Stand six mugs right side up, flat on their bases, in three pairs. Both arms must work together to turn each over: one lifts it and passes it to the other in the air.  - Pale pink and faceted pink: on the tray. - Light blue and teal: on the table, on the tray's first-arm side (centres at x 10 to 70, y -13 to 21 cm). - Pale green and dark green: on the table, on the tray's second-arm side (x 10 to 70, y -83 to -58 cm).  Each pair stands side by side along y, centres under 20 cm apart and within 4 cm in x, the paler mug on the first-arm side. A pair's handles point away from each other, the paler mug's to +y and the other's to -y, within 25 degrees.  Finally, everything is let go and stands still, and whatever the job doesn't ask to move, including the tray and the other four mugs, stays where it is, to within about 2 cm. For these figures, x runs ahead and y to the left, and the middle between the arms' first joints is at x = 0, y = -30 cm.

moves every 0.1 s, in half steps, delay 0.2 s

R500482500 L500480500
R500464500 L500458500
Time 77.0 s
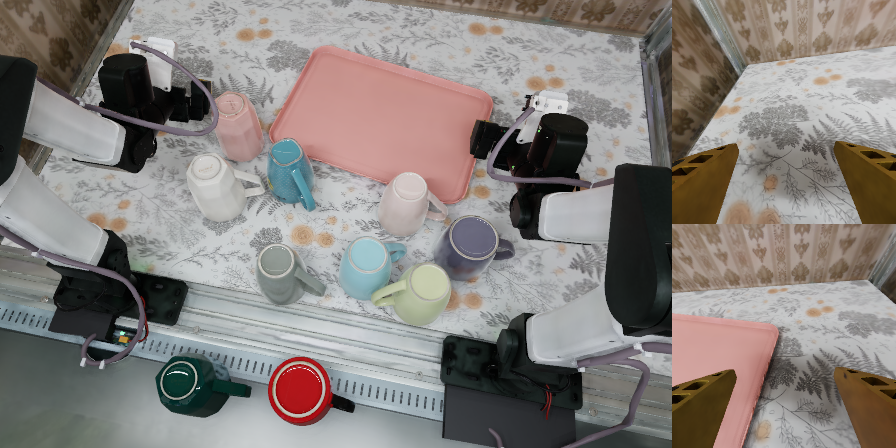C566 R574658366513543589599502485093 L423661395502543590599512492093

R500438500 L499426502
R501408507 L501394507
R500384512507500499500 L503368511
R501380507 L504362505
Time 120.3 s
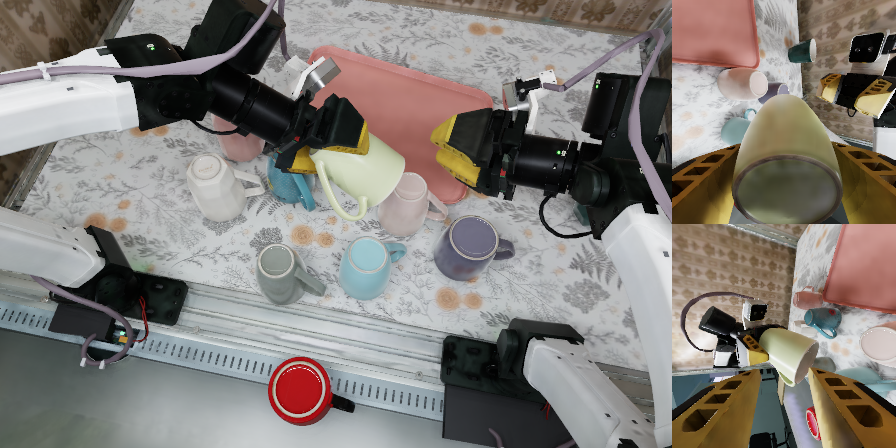C566 R527614327413528540533594509045 L502623328584551483549414483076

R470446500524494527500 L505424512477502451490
R474448502524498522500 L503422511480506453490
R477454505524502518500 L501422510482508454490
R477468501521500516500 L497432510485506457490
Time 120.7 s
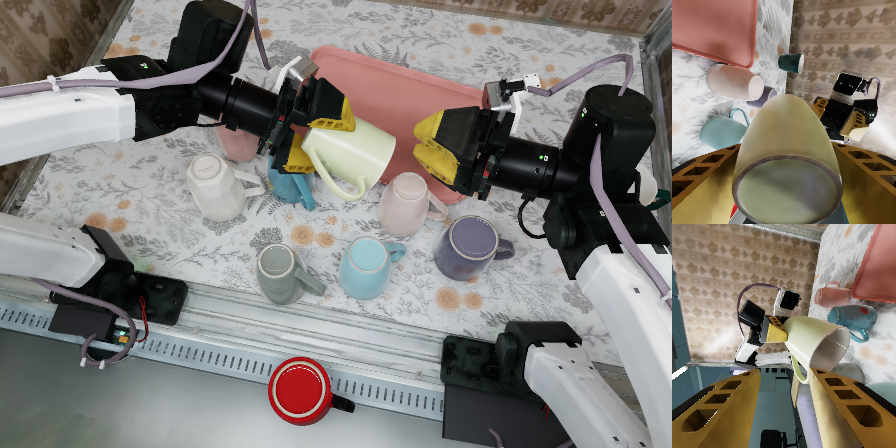C566 R521610327409512539518597513045 L500623333592536483537408507076

R481474506518502512500 L497440510486506463490
R485480510519504508500 L500442504490508465490
R484484509515504506500 L497444505491508466490
R484492512513504505500 L496450507492508468490
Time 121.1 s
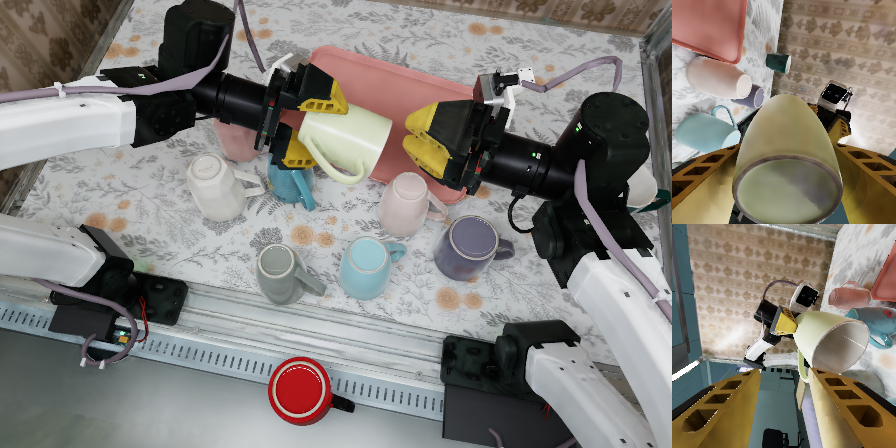C566 R517606326408504538512598517045 L499620335596523482527406520076

R485498515510504503500 L496458507491508470490
R484500516510504503500 L498462508492510473490
R490500515510504503500 L501466503498510478490
R494498511512504502500 L503466499503508481490
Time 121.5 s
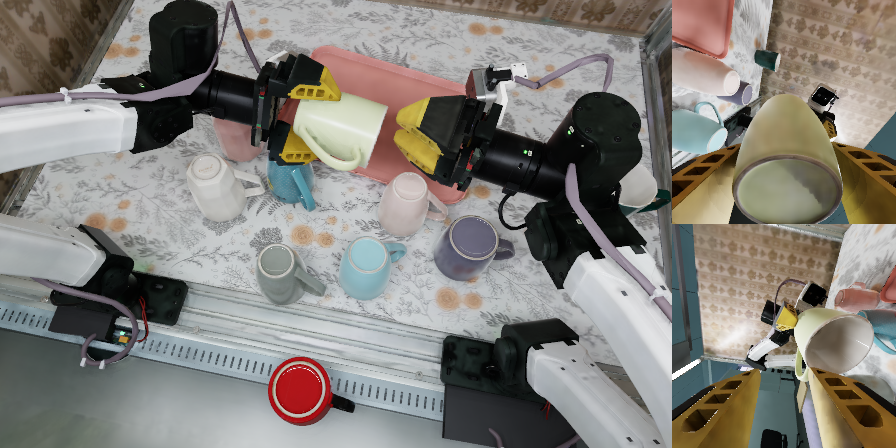C566 R514604327408503538511598519045 L498618337597513482518406528076

R500496509512504502500 L502468496507508483490
R499496506511502501500 L502472496508508486490
R499498506511502501500 L502476496509506487490
R499498506511500501500 L501480498508504489490
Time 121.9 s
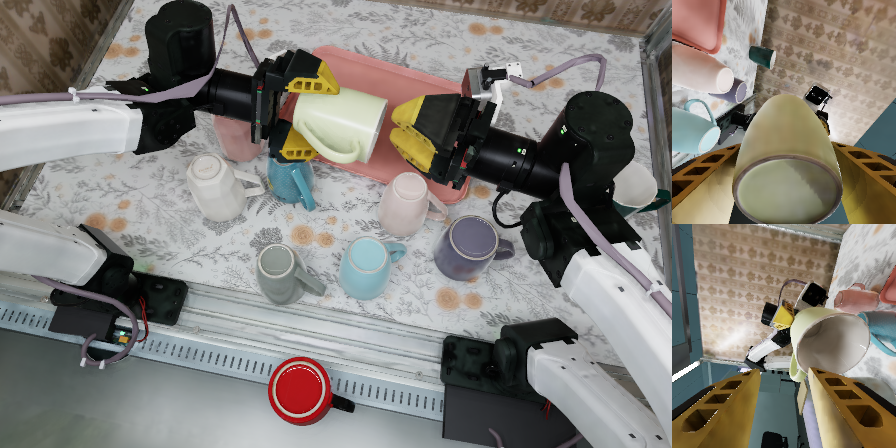C566 R513605328408503539511598519045 L498616337598509480515406531076

R497498505511500501500 L502482501510502490490
R499496502511500501500 L501486503508502493490
R498492499511500501500 L501490503507500495490
R500490500508500502500 L501492503505500496490
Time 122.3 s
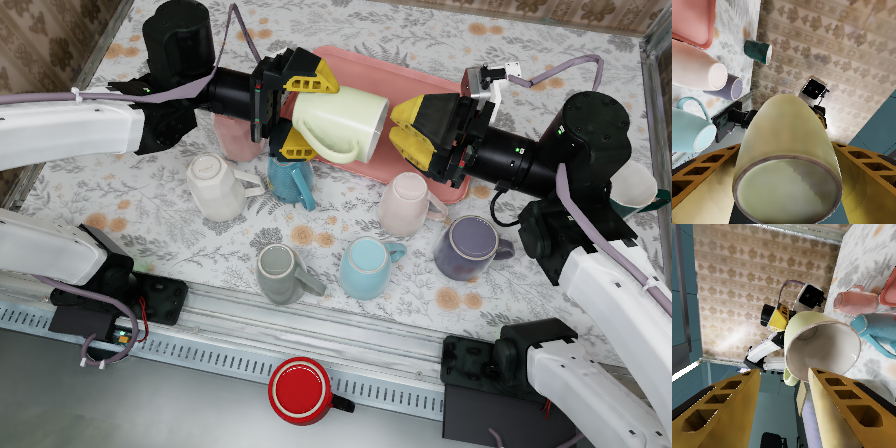C566 R513605329408502539510597520045 L498615337597506478513405530076

R500494500 L501494503
hold
hold
hold
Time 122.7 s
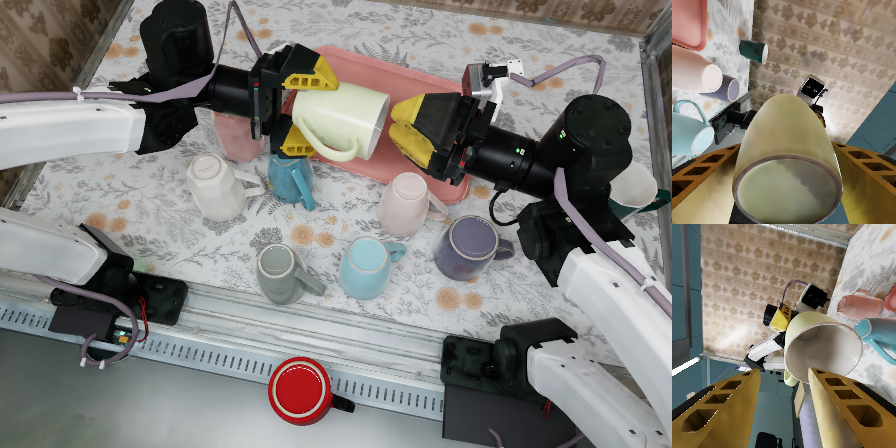C566 R513604328408499539510596525045 L498613337597504477510404527076

hold
R488502509
R476502519
R479500518
R481488519
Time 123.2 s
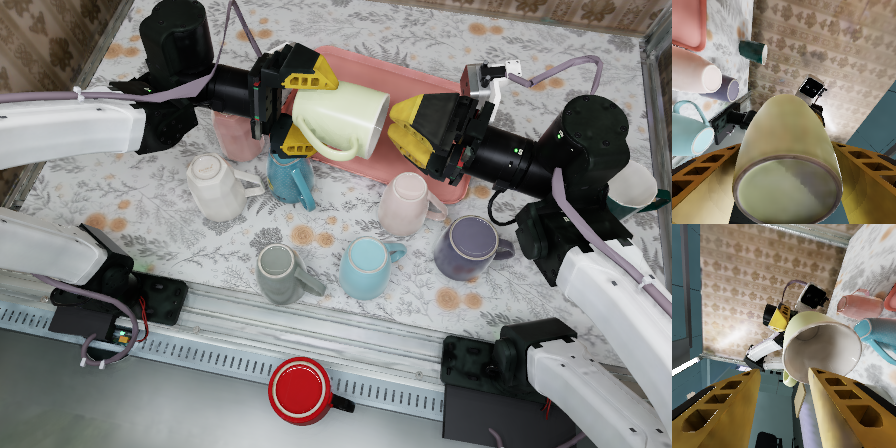C566 R512605329408500539510597523045 L498613337597504477510404527076

R481474517509504500500
R481472515509502500500
R482468515511504501500
R485466515512504502500
